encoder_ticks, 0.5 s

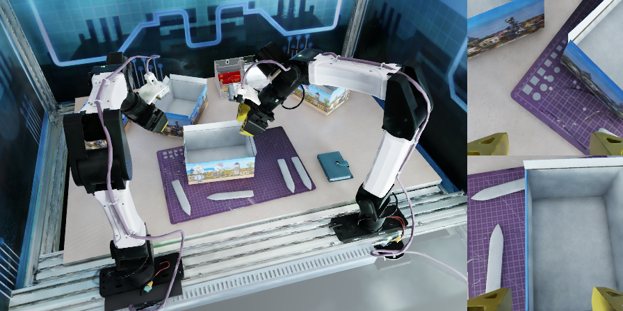R joints 35 90 78 -48 -29 -41, 268 -17 197, 8 65 -76, 99 -11 0, 46. L joints -5 91 79 -55 21 40, 359 214 179, 32 -38 -87, -77 -64 -1, 47. Camera -438 176 856, 67 -16 -73, -24 -97 -1
2448,3077,2938,1506,1722,1584,46,1996,3083,2950,1420,2289,2508,47

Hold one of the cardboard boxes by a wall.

2447,3081,2942,1513,1702,1581,46,1996,3083,2950,1420,2289,2508,46
